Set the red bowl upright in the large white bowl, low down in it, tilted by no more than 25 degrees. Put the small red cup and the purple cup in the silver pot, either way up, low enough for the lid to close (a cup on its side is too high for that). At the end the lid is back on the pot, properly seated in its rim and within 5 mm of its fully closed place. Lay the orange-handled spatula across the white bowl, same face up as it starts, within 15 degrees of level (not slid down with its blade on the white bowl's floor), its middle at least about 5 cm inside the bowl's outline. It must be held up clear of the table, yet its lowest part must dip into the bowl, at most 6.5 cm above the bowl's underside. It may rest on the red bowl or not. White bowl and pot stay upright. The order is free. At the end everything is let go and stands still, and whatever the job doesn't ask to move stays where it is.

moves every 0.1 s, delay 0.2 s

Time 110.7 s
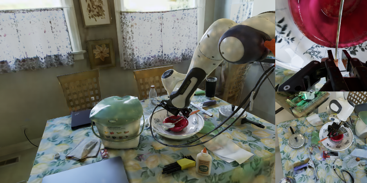C521 R566635486537588529449494586022e581510377

R503447490
R506433481
R509438473
R510448469
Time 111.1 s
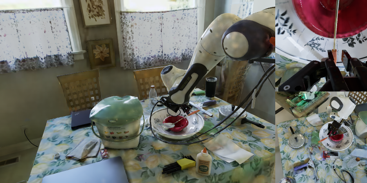C521 R566626485539588529450494586022e583507374

R508470475
R506487483
R503498492
R502503497
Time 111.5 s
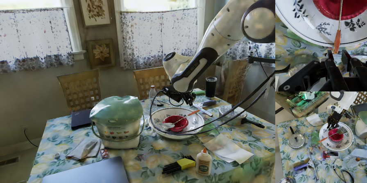C521 R568611479538588529450493586022e589497366

R500503501
R499501502
R498500504
R498500504
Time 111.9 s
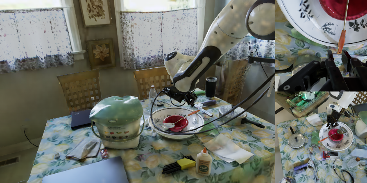C521 R569611476538588528450494586022e590495365

R498500504
R498500504
R498500503
R498501503
